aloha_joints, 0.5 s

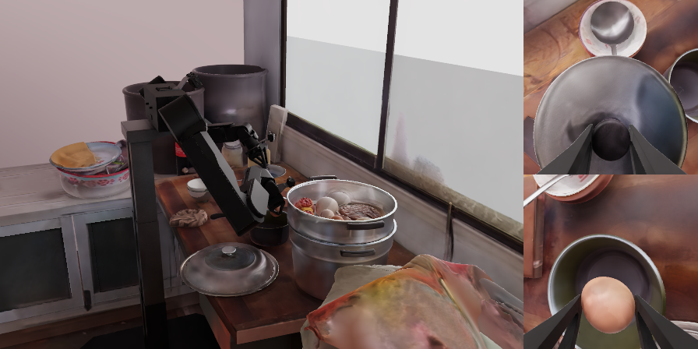R joints -26 33 61 -113 -62 -57 48, 373 -108 145, 40 30 -87, 8 -95 -30, 50. L joints 33 -40 -49 111 47 16 -70, 430 152 238, 44 -30 -85, -57 -82 -1, 34. Camera -326 -1710 923, 35 87 -34, 93 -37 0
[0.578, -0.700, -0.847, 1.946, 0.827, 0.282, -1.219, 0.34, -0.460, 0.579, 1.065, -1.980, -1.087, -1.003, 0.843, 0.50]

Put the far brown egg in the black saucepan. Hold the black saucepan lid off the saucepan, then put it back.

[0.593, -0.715, -0.881, 1.949, 0.844, 0.308, -1.197, 0.30, -0.427, 0.543, 1.015, -1.926, -1.127, -0.970, 0.807, 0.46]
